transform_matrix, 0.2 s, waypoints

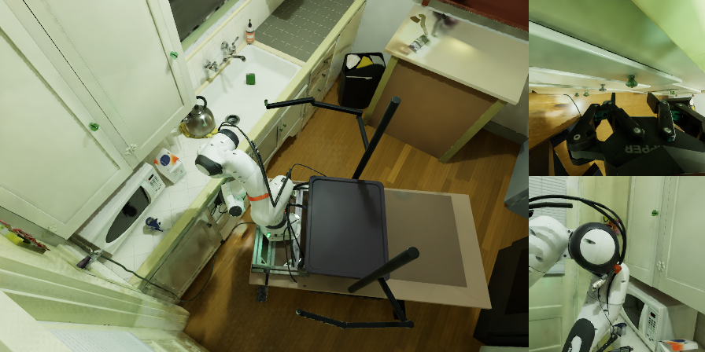R 251 -252 -111, 19 -69 -70, -37 -71 60, 64. Camera -25 549 1644, 5 -46 -89, -99 -11 0
matrix: 0.909 -0.370 0.192 0.251 -0.142 -0.709 -0.691 -0.252 0.392 0.601 -0.697 -0.111; gripper: 0.064

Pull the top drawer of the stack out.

matrix: 0.917 -0.348 0.193 0.251 -0.123 -0.709 -0.694 -0.253 0.379 0.613 -0.693 -0.098
